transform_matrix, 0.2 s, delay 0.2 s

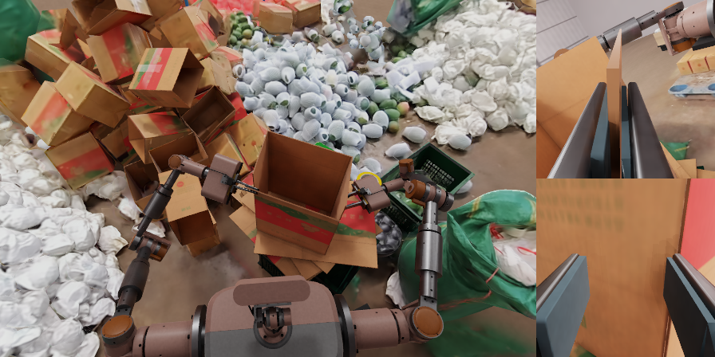R 478 -322 869, -28 96 -3, 96 28 0, 36. L 403 30 1115, -45 -89 2, -79 39 -47, 3. Camera -119 12 1940, 56 -3 -83, -6 -100 -1
right matrix: -0.009 0.960 -0.281 0.478 0.030 0.281 0.959 -0.322 0.999 0.000 -0.032 0.869; gripper: 0.036
left matrix: -0.413 -0.789 -0.455 0.403 0.226 0.395 -0.890 0.030 0.882 -0.471 0.015 1.115; gripper: 0.003

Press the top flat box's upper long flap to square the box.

right matrix: -0.010 0.959 -0.284 0.478 0.030 0.284 0.958 -0.322 0.999 0.001 -0.032 0.868; gripper: 0.035
left matrix: -0.414 -0.786 -0.460 0.404 0.221 0.404 -0.888 0.024 0.883 -0.469 0.007 1.112; gripper: 0.000
